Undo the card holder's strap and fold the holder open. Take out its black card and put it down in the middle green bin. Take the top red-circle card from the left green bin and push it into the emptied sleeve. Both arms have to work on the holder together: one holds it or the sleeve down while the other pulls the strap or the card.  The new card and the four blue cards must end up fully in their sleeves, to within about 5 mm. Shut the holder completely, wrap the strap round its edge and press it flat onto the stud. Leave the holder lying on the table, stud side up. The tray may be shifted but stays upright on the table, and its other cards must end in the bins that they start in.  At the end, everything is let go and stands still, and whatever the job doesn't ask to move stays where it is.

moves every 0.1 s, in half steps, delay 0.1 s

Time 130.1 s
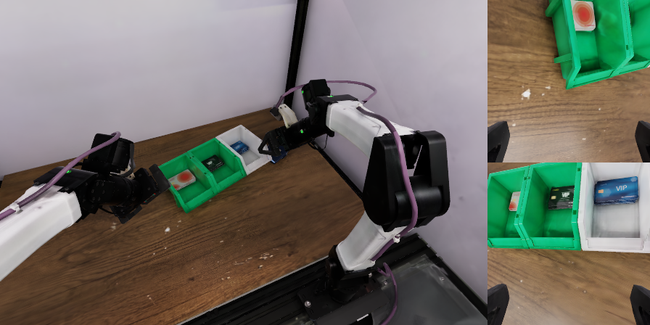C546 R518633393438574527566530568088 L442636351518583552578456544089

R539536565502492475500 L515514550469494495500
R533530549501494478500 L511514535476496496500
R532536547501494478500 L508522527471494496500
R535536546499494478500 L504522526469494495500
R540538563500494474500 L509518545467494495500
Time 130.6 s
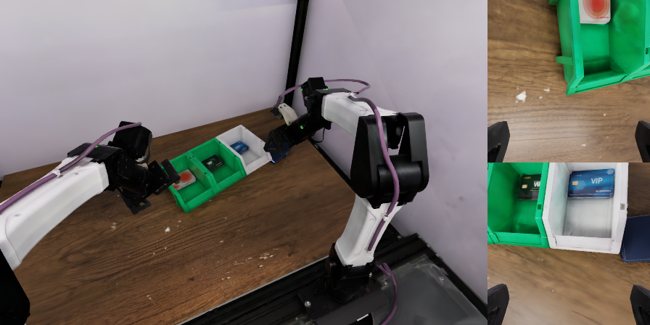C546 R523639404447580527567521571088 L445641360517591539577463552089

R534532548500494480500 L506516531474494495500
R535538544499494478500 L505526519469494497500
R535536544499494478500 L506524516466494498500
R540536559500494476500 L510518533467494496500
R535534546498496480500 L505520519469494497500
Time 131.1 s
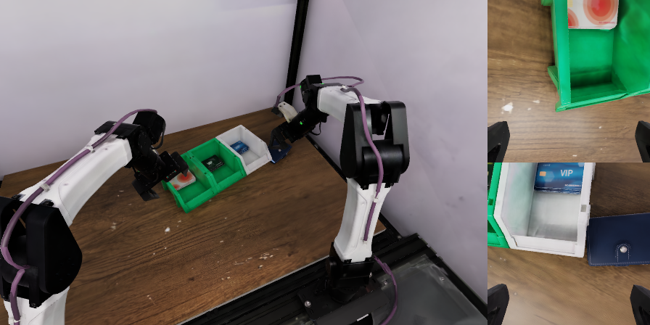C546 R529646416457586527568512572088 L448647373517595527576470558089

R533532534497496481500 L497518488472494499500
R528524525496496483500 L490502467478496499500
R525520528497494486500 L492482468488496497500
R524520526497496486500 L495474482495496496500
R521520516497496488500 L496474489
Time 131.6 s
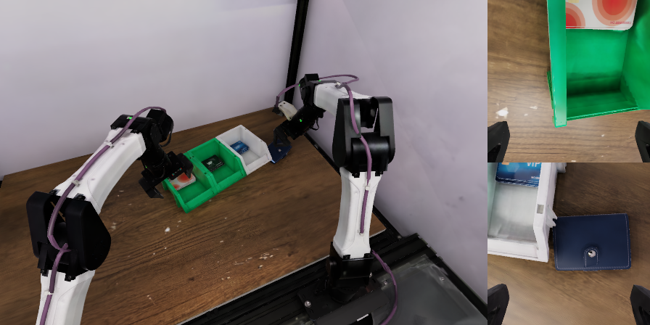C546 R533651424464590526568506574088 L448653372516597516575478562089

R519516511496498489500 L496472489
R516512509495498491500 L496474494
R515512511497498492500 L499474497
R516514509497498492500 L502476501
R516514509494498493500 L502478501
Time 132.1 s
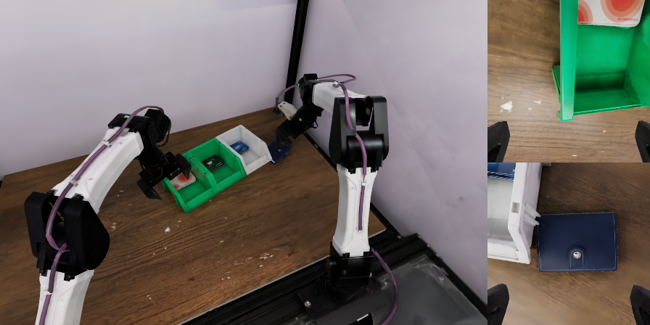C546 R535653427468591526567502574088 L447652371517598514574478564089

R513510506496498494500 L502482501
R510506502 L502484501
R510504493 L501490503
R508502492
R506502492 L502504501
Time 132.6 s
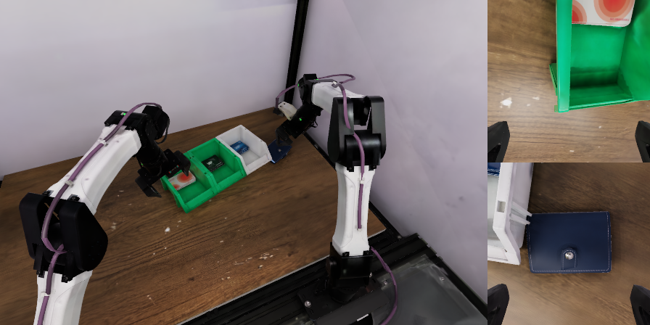C546 R536654428470592526567501574088 L447649371518597516574476563089

R505502493 L500506500
R503502497 L500506500
L500506500
L500506500
L500506500
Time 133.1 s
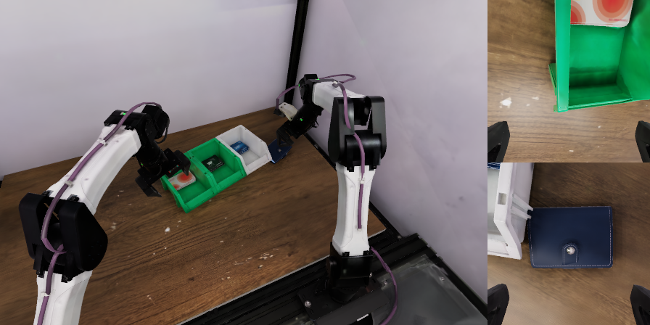C546 R537654427470592524566502575088 L447649371518597516574476563089

L500506500
L500506500
L500506500
L500506500
L500506500
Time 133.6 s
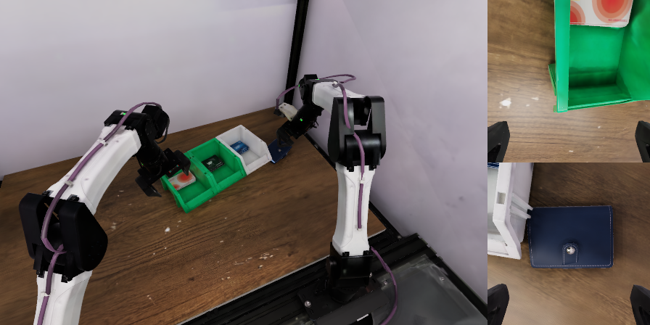C546 R537655427470592524566502575088 L447649371518597516574476563089

L500504500
hold
hold
R492524509501500503475 L498522504500502500487
R484550517503498503475 L497538507503502499487
R480570522504498506460 L495552511503502497478
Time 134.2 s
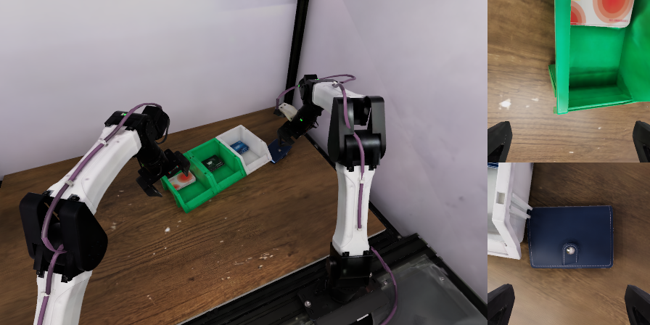C546 R537656428470592524566502575065 L447652371517597514574478564077

R474576519504496506476 L495540515509502495486
R476564516504498506484 L496518524513504495491
R477544514506498507500 L497508527516504494487
R479530508506498507500 L497504527516504494487
R480524502504498506500 L497508521511504494491
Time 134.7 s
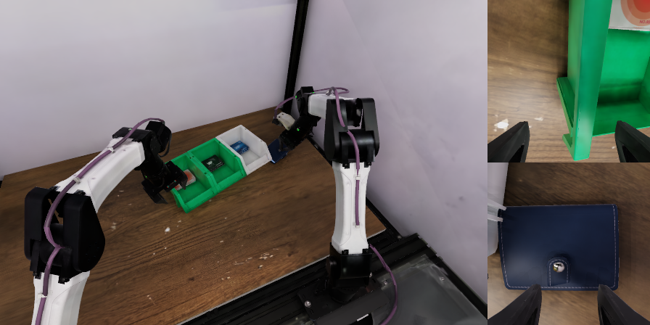C546 R536667431470592525566501575040 L446662372519597515573476564052

R479524497502498505500 L496508518509504495500
R480526496499498506500 L497498516509506495500
R481528494499498506500 L497498512506504496500
R479526493498498505500 L499496506505504498500
R480526491498498505500 L500494504
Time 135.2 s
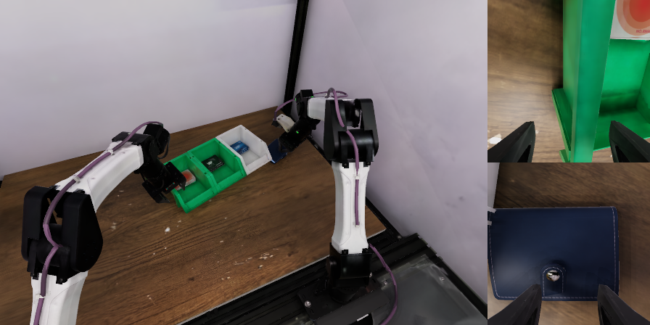C546 R536670432470592526566500575040 L446664373520596518573473563052

R481526494 L498494504
R479522493 L498490504
R480518491 L498488504
R480516491 L498490504
R481516489 L499492502
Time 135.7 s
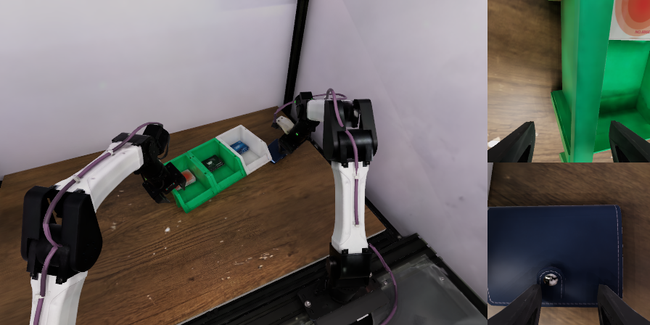C546 R536672432470591527566500575040 L446663374521596518574472562052

R481516489
R481516489
R482514490
R483514488
R483514488
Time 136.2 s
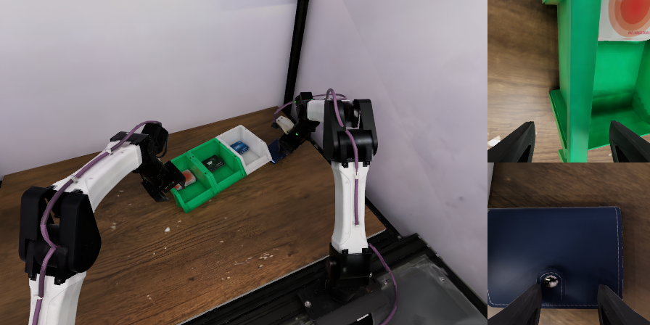C546 R536672432469591527566500575040 L446663374521596519574471561052

R483514488
R485514489
R485514489
R485514489
R485514489
R486514487
R486514487
R486514487
R486514487
R486514487
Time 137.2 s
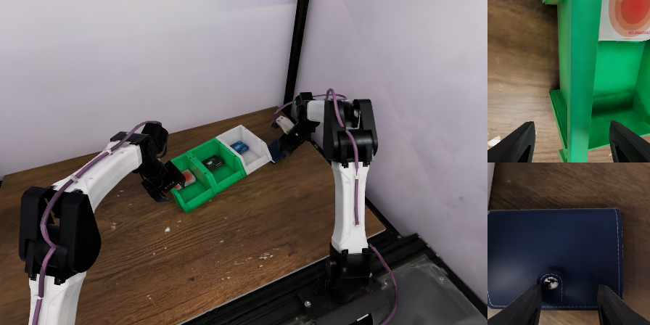C546 R536672433469591528566500575040 L446663374521596519574472561052

R486510487495498502492 L500502500498500499492
R486504487497498503492 L500502500498500499492
R488504488496498500484 L500502500498500499484
R491504492498498499484 L500500500498500499484
R494504493499500497484 L498502499500500500484
R498502499500500496487 L498500499500500500484
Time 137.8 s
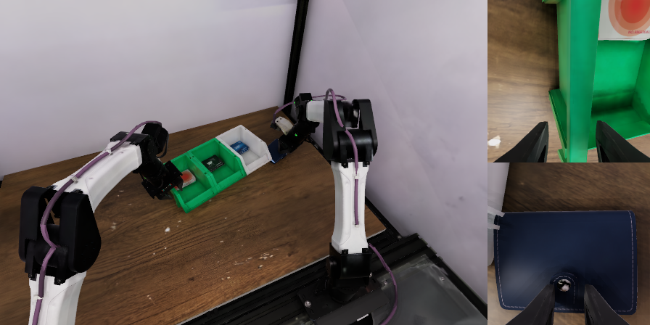C546 R533672431465590525565504576016 L446663374522596519574471561028

R502504501501502494489 L498502499500500500484
R503504499500500496491 L498502499500500500486
R502504496 L498502499499500502489
R505504498 L495502498497500503492
R505504498 L495502498497500503495
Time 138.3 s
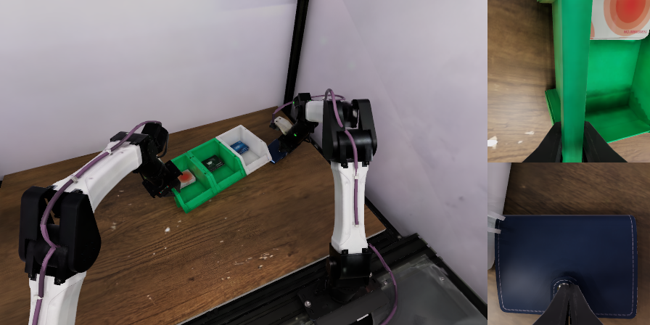C546 R533672431466590526565503576000 L447662374523595519574470561011

R503504497 L495502496498500504495
R503502497 L496502498
R503502497
R502502496
R502498496499500497520
R501492494499500497520
R499492493498500499526
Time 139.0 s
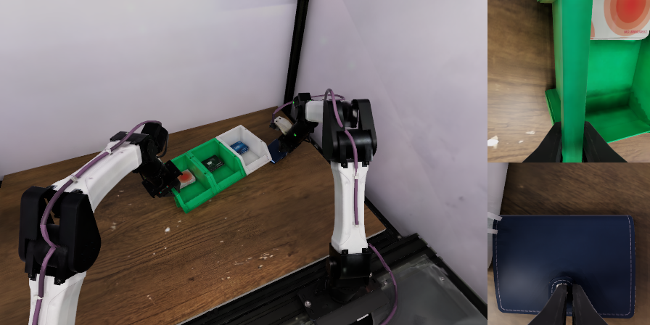C546 R534672433468591528566500575019 L446662374522596519574470561011

R493492486495500502511
R490492483494498504517
R489492480493498506511
R487498479491498505507
R486504477491498505500
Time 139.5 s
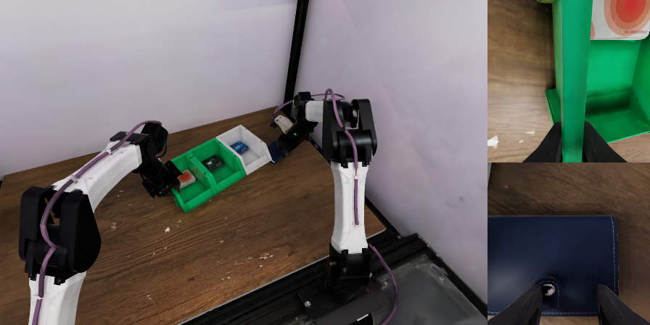C546 R535672434470591530566497575039 L446662374522596519574470561011

R488508477491498505500
R488514477491498505500
R488518477491498505500
R488522477491498505500
R488522477491498505500
R488522477491498505500
R488522477490498507500
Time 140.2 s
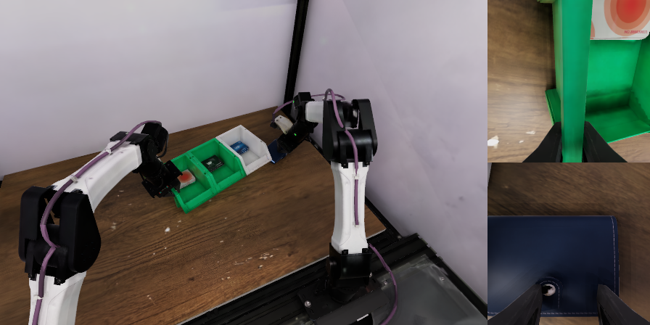C546 R535672434470590531566497575039 L446662374522596519574471561011

R487522479489498506500
R488522477489498506500
R488522477489498506500
R488522477489498506500
R488522477489498506500
R488522477489498506500
R488522477489498506500
R488522477489498506500
R488522477489498506500
R488522477489498506500
R488506482489498506500
R491490485489498506500
R491484485489498506500
R492478488491498505500
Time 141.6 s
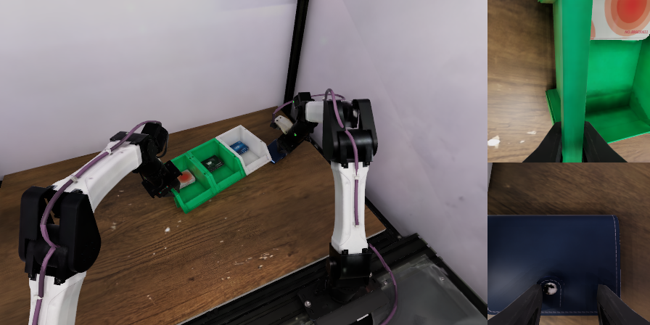C546 R535672432470591528566499575039 L446662374522596519574471561011

R492478494496498505506
R491474505502498505506
R491470511506500507506
R492468514508500506500
R492476514508500506500
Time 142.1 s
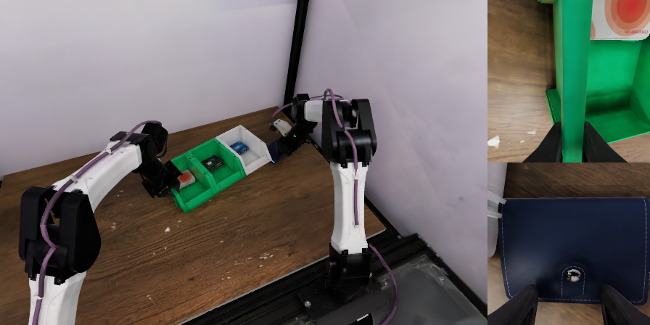C546 R534673428470593522565503576047 L446662374522596519574471561011

R491482516508500506500
R491486516508500506500
R491490516508500506500
R491496516508500506500
R491502516508500506500
R491506516508500506500
R491506516508500506500
R491506516508500506500
R491506516508500508500
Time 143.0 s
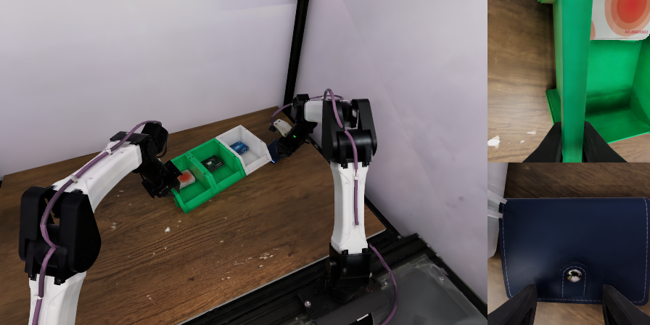C546 R534673428470593523565503576047 L446662374522596519574471561011

R491504516508500508500
R491504516508500508500
R491506516506500507500
R491506516506500507500
R491504516506500507500
R491504516506500507500
R491504516506500507500
R491504516506500507500
R491504516506500507500
R491504516506500507500
R491496516506500507500
R492488514506500507500
R491490516506500507493
R491492516506500507493
R489492515506500507491
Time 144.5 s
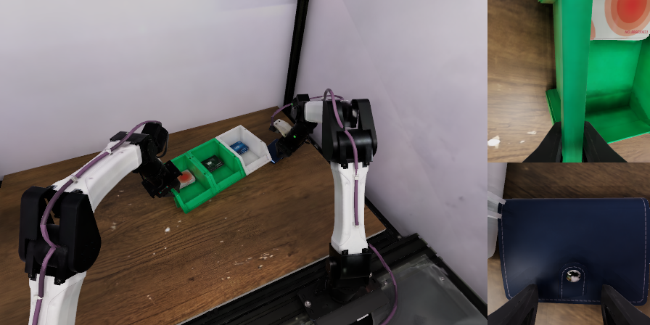C546 R534673429470593523566502575040 L446662374522596519574471561011

R489494515506500507500
R489494515506500507500
R492494514506500507500
R492494514506500507500
R492494514506500507500
R492494514506500507500
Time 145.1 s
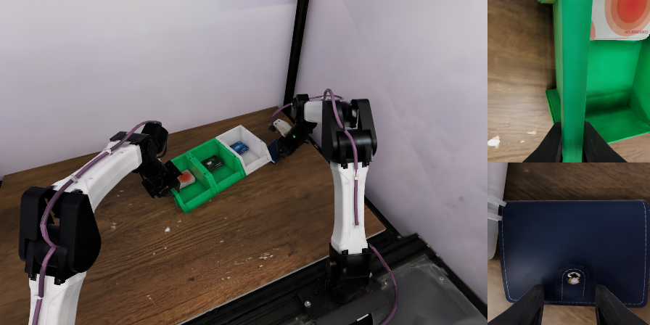C546 R533673429470592524566502576036 L446662374522596519574471561011

R493494512505500504500
R496494509
R499494506
R500494504
R503494503
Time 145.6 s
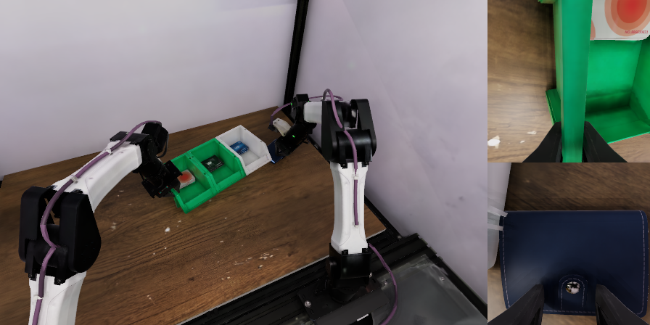C546 R532673430468591525565502576036 L446662374522596519574471561011

R503494503
R503496503
R503496503
R501496503
R501496503
R501496503
R501496503
R501496503
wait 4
R503504499
R503506499
R503510499
R501514498
R502512501
R503512499
R501512498
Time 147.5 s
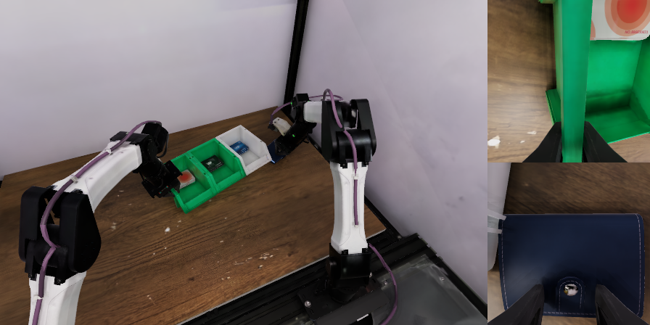C546 R532673430467591525565502576036 L446662374522596519574471561011

R500510500
R502510501
R501510498
R502508496
R502508496
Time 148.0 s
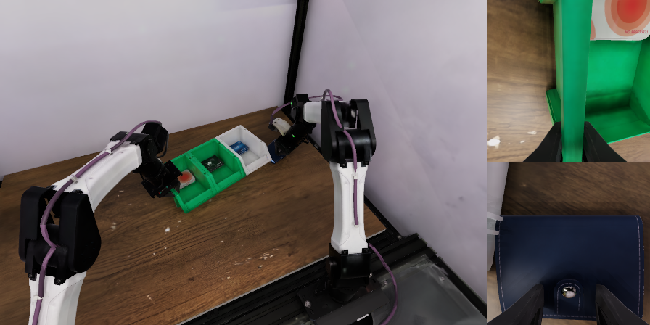C546 R532673431468591526565502576036 L446662374522596519574471561011

R502508496
R502508496
R502508496
R502508496
R502508496
R502506496498500499492
R502504495498500499492
R502504496498500499484
R502504495498500499484
R502504495498500499484
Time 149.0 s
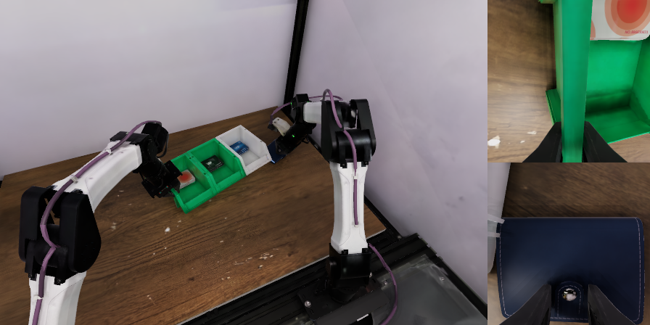C546 R532673431466590527565502576020 L446662374522596519574471561011

R502504495498500499487
R502504495498500499492
R502504495498500499492
R504504495496500498492
R504504495
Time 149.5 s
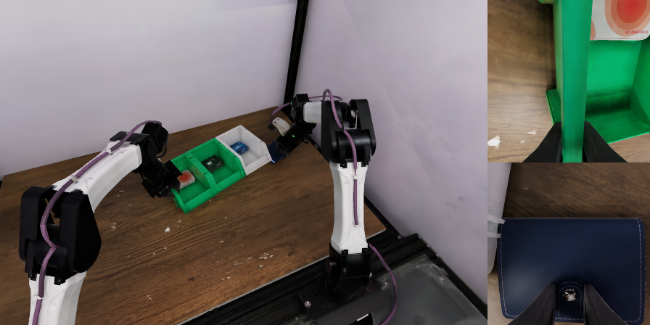C546 R532673431466590526565502576019 L446662374522596519574471561011

R504504495
R504504495
R504504495
R502504495
R502504495
R511502500
R521500507
R527494512
R530490515
R531462509
R531434503
R532408488503500499490
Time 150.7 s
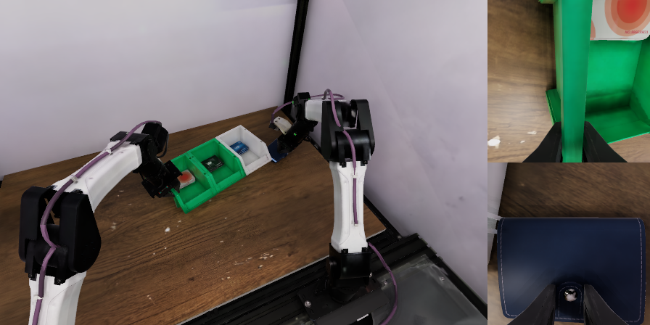C546 R535672431467592523564504576019 L446662374522596519574471561011

R524384480506496501490
R515386487512494503490
R509370475515488505490
R507362470522480505490
R505366463521476507490
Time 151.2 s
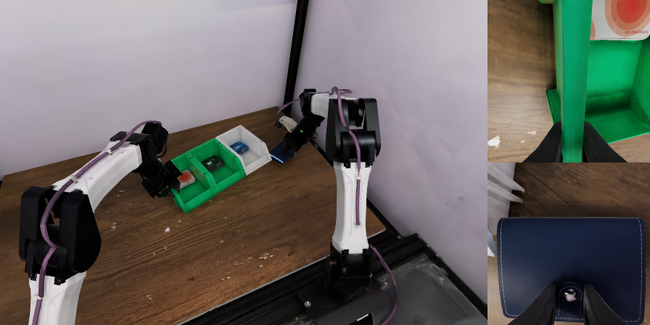C546 R539665425469594516563507578019 L446662374522596519574471561011

R504368447520472509490 L507496494502500496490
R500376435516470509490 L514492489
R494388430513470510490 L517492486502500495490
R489406451512476512490 L529490473503494493490
R489424475515484511490 L544490465503488493490
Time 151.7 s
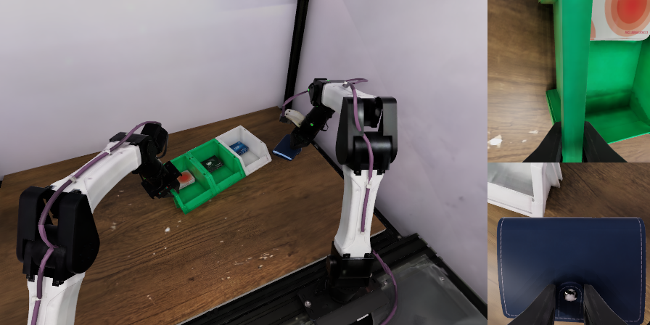C546 R541651415467593515551505586019 L446662373521596520574471561011

R491442492513490510490 L559488456503482493490
R492448499513494510490 L570488454503480493490
R491448500513496510490 L575488454503478493490
R492446503515496511490 L576488455503478493490
R492448503514498508490 L576486457504476491490
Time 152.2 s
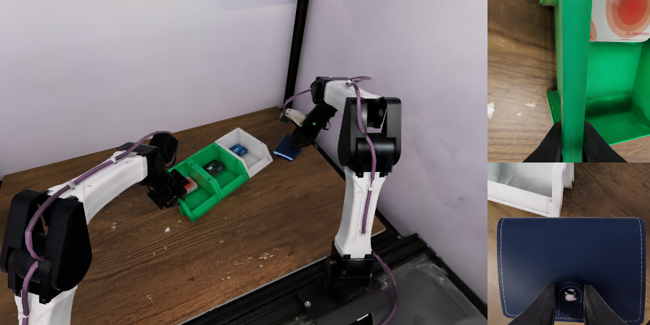C546 R540650413465593514549506587019 L453662364516596522567472569011

R494456504512498507490 L573486458504476491490
R494474504509498504490 L570486461505476489490
R498494505 L565486465505478489490
R500506504 L557486470505480489490
R502506505 L546484481505486489490
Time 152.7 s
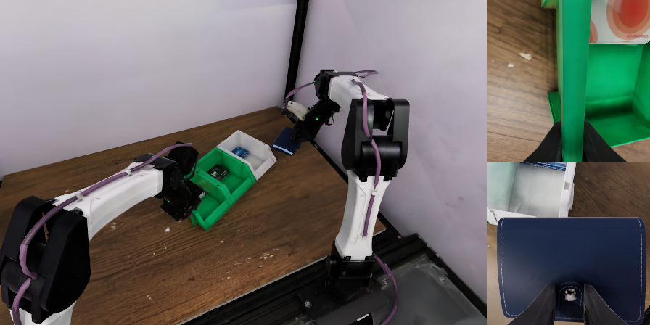C546 R539643413461590519547502588019 L462663356512596525559473577011

R502506505 L540484485504486486490
R502506505 L539484486504488486490
R502506505 L537484486504488486490
R502506505 L540484485504488486490
R502506505 L538484484504490486490
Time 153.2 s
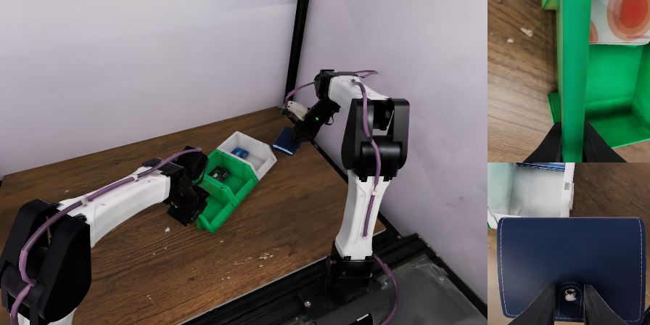C546 R539643413461590519547502588019 L465663354510596526555473579011

R502506505 L538484484504490486490
R501506503 L537484486504490486490
R501506503 L533484488504492486490
R502506501 L530484491504494486490
R502506501 L525484493504496486490
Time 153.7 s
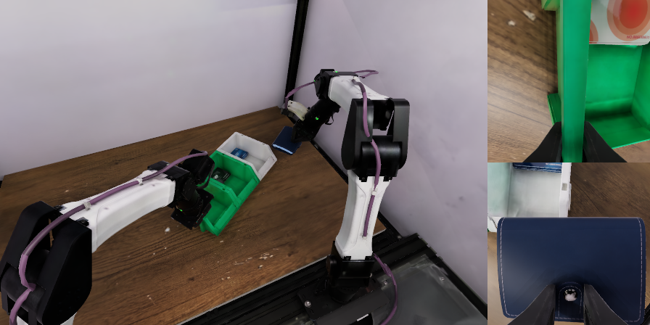C546 R539643414461590520547501588019 L468663352508596527552473581011

R502506501 L524484495504498486490
R502506501 L524484495504498486490
L524484495504498486490
L523484497504498486490
L522484501503498488490
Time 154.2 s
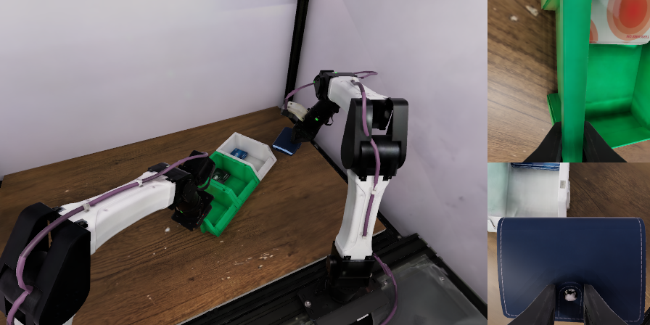C546 R539644414461590519547502588019 L468663351509596527551472582011

L518484504503500488490
L518484504503500488490
L515484505503500488490
L515486506502500490490
L512488507503502493490
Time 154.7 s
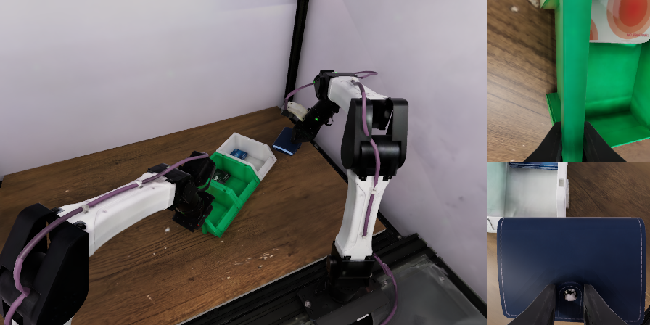C546 R540644414462590519547502588019 L469662350511596526549472582011

L509488508504502495490
L507490510503502497490
L505490509
L504492511
L504492511
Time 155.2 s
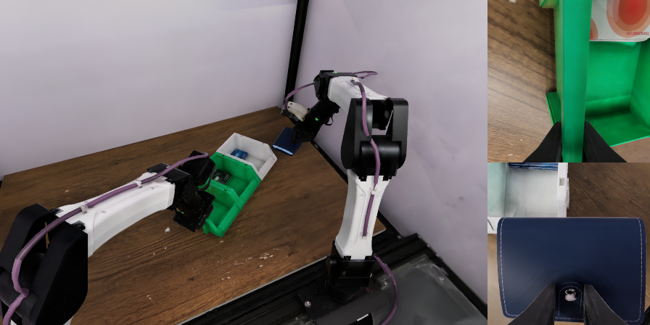C546 R540644414462590519547502588019 L470662350513596526548471583011

L505492509
L502492510
L502492510
L500494509
L498494510
L493496510505500504490
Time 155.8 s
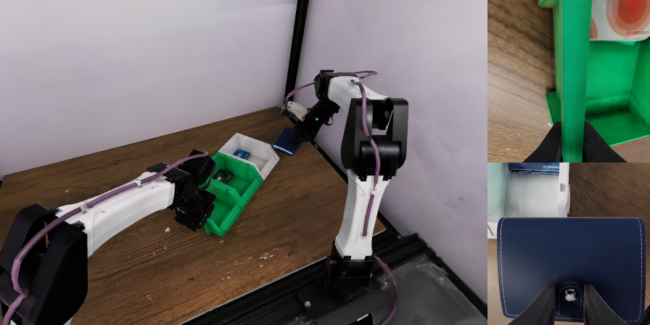C546 R540644414462590519547502588019 L471661350515595525548470582011

L493496510507500505490
L492498509507498505490
L493498510505498504490
L495502507505500504490
L498508504505500504490
L499512502505500504490
L499512502505498502534
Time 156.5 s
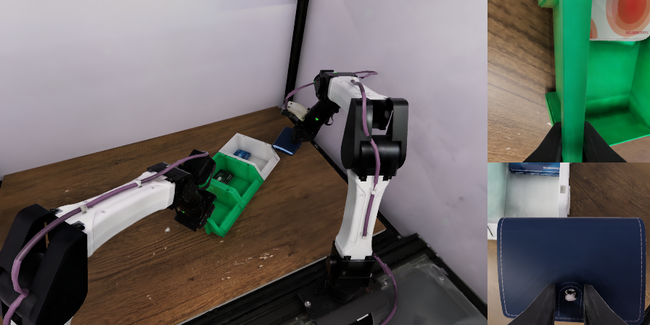C546 R540644414462590519547502588019 L472661350515595526549470582011

L497512503504498502534
L494512499501498503530
L483522479490498507500
L479526473488498508500
L479526473488498508500
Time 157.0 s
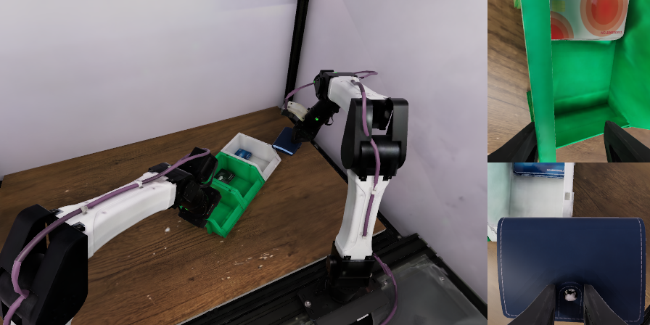C546 R540644414462590519547502588019 L474659354518593533548463579044

L479526473488498508500
L481526474488498508500
L483524475489498506500
L488518477489498504500
L490512483492500503500
L496506489
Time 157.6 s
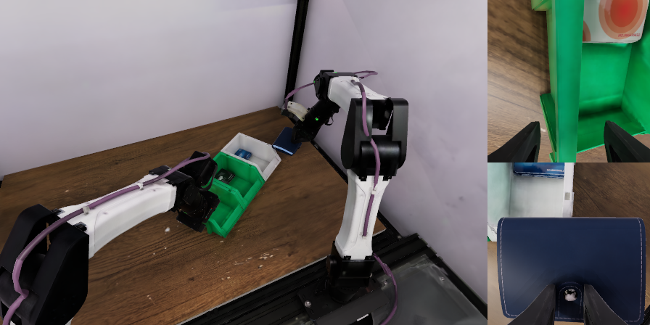C546 R540644414462590519547502588019 L472662351515595529549468581044

L498502495
hold
hold
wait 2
R480498476500496500490 L502476501
R459498454500490500490 L502452501
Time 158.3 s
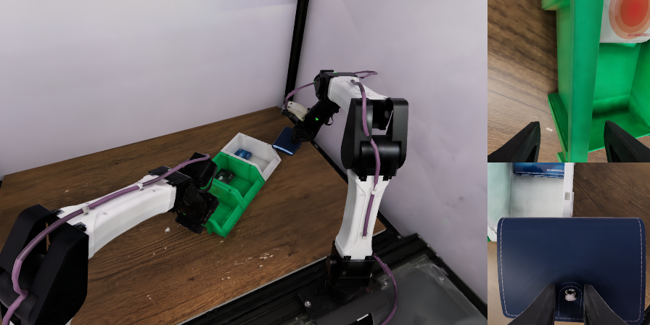C546 R540644414462590519547502588019 L471662350514595528549469581044

R443498431500484500490 L504430502
R446490439500486500490 L508428508
R442482442504486500490 L495438491
R442484442506486501490 L483458469
R437494424502484501490 L473468451
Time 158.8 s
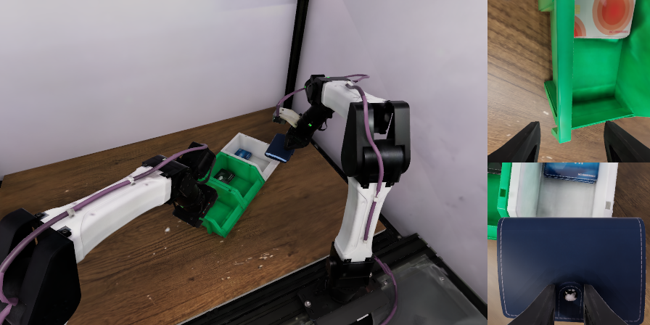C546 R531644404460591515540503592019 L471652349515595529549468581044

R448494440502488501490 L476480459
R447492442504488502490 L472492455
R447494442504488502490 L466502448
R438498427502486501490 L455510432
R448494440502488501490 L469500456
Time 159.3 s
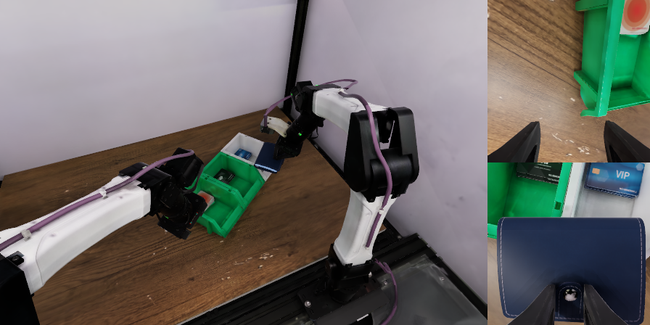C546 R521644392459591510530503595019 L464650336513596526549471582044

R449494441502490501490 L475494472510504493496
R451496442503490499490 L477502479514508489500
R442500429501488498490 L468516469512512488500
R450500439500490500490 L479508482512512488500
R453500442502490501490 L488500493516516483492
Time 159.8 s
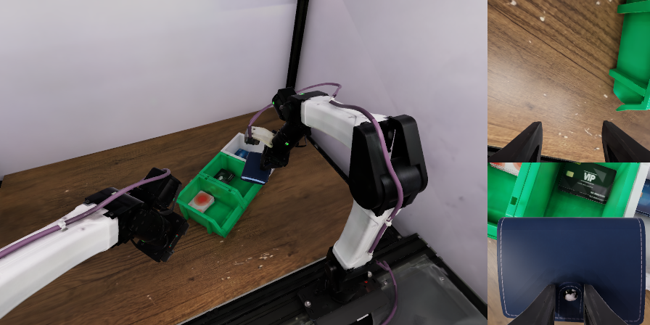C546 R510643381458591506520503598019 L456651325517594529550467580041

R454504441502490501490 L492504494520520480492
R444506428503488499490 L482514481519522478495
R452504440502490501490 L489508491517518481500
R453504442502492501490 L493500495520520480493
R454506445502492501490 L495502496522524479493
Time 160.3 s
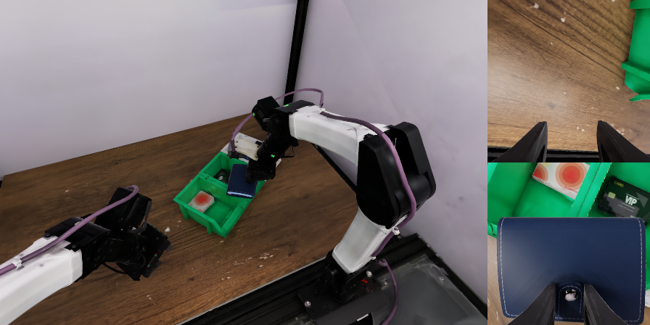C546 R501643370457590503512502599019 L451652320528590535553455573032

R446512435503490499490 L485512485521526477495
R455508443502490501490 L491506490519522482500
R456508446502492501490 L494500493520524480492
R456510446502494501490 L495500491522526479492
R447514436502490501490 L485508480521526477495
